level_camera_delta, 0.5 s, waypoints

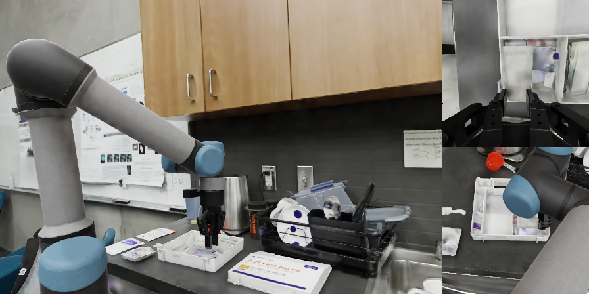R -42 296 829, -5 100 -8, 51 9 85, 26. Camera 379, 0 1 100, 100 5 0

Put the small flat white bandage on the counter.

R485490525500500499489
